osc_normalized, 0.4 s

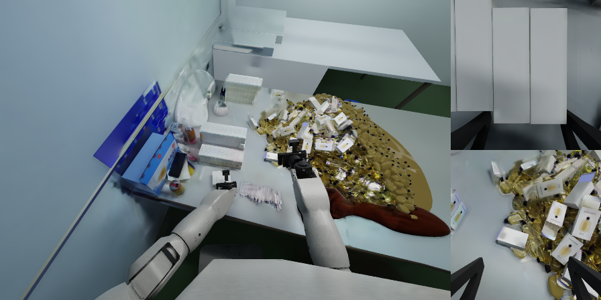R 594 -283 266, 78 -9 -62, 2 -99 17, 89. L 486 48 33, 39 4 -92, 9 -100 0, 74. Base. Camera 161 61 999, 53 -1 -85, 0 -100 1

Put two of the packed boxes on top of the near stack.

[0.000, 0.000, 0.000, 0.000, 0.000, 0.000, -0.98, 0.066, -0.007, 0.028, -0.005, -0.017, 0.002, -0.36, 0.000, 0.000, 0.000]
